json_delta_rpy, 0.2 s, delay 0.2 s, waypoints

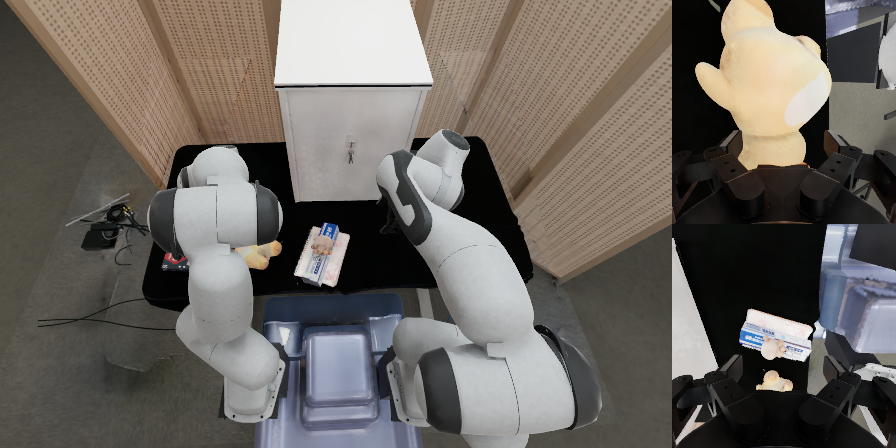R 363 -119 306, -2 35 -94, -100 -6 0, 85. L 386 355 95, -47 2 -88, -88 4 47, 85. Camera -146 19 1122, 51 -1 -86, 2 -100 2

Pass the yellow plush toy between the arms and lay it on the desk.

{"right": {"position": {"x": -0.2, "y": 0.0, "z": -0.5}, "rotation": {"roll": -0.1, "pitch": -0.2, "yaw": 0.3}}, "left": {"position": {"x": 4.9, "y": 5.1, "z": 65.0}, "rotation": {"roll": 2.0, "pitch": 1.6, "yaw": 0.5}}}
